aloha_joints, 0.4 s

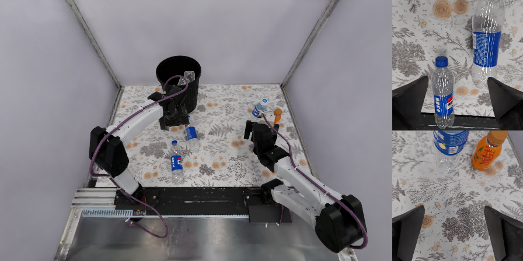R joints 23 53 26 -3 37 11, 289 -289 149, 87 -29 -40, -26 -96 14, 86. L joints -32 99 86 -59 -11 -42, 316 122 155, 37 0 -93, 19 -98 7, 84. Camera -123 11 855, 51 1 -86, 0 -100 -1
[-0.565, 1.725, 1.498, -1.026, -0.197, -0.731, 0.95, 0.395, 0.919, 0.446, -0.056, 0.645, 0.199, 0.99]

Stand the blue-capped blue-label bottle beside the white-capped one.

[-0.664, 2.086, 1.815, -1.167, -0.161, -0.889, 0.96, 0.076, 0.557, 0.632, -0.773, 0.046, 0.031, 1.00]
